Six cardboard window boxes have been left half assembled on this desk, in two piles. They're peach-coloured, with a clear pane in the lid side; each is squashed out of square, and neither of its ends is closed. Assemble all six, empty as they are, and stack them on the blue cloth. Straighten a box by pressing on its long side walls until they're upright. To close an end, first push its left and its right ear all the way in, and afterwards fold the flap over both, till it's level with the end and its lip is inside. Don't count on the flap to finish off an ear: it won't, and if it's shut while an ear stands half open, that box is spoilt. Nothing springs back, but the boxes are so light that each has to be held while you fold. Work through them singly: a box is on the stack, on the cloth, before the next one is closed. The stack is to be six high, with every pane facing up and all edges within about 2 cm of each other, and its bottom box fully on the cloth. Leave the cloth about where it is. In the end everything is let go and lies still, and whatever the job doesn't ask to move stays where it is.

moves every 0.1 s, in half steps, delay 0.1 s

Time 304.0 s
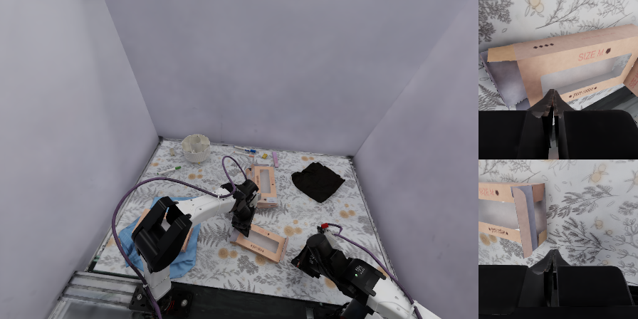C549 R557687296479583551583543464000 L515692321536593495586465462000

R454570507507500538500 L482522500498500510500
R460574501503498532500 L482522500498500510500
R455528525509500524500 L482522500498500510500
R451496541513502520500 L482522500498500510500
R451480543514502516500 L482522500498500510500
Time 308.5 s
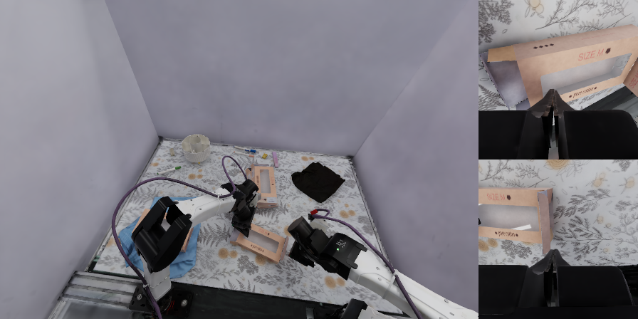C549 R554678299497590543589522460000 L516692321536593495586465462000

L482522498498500510500
L482522498498500510500
L482522498498500510500
L482522498498500510500
L482522498498500510500
L482522498498500510500
L482522498498500510500
L482522498498500510500
R467494533504500502500 L482522498498500510500
R436488564508500506500 L482522498498500510500
R414494584508500508500 L482522498498500510500
R410502588510500510500 L482522498498500510500
R443532556506500506500 L482522498498500510500
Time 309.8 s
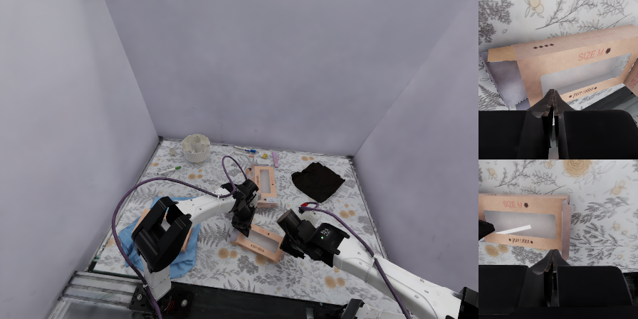C549 R545679308498590543589521460000 L516692321536593495585465462000

R475556527502498502500 L482522498498500510500
R500560504500498500500 L482522498498500510500
R518560492498496498500 L482522498498500510500
R530536483496496502500 L482522498498500510500
R537514479496494504500 L482522498498500510500
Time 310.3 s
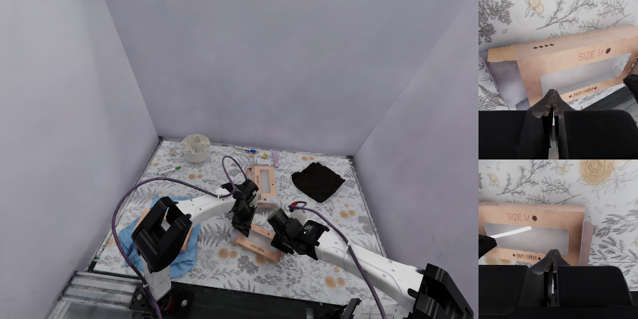C549 R545689309499591541589519460000 L516692321536593495585465462000

R547498471496494506500 L482522498498500510500
R549488467498492508500 L482522498498500510500
R541494473500492510500 L482522498498500510500
R536508481502494510500 L482522498498500510500
R526528485500494508500 L482522498498500510500
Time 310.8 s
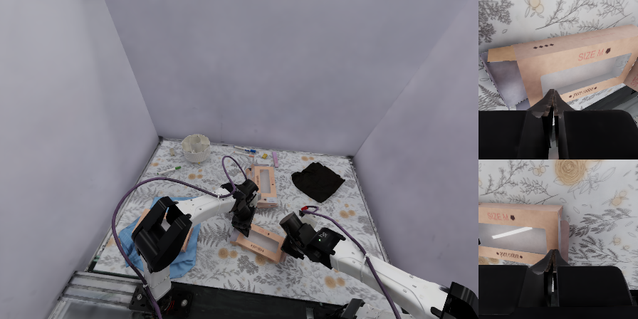C549 R553688306497590543588523459000 L516692321536593495585465462000

R518538490500494506500 L482522498498500510500
R508548492498494504500 L482522498498500510500
R502556492496496502500 L482522498498500510500
R482540506500498502500 L482522498498500510500
R467524521504498504500 L482522498498500510500
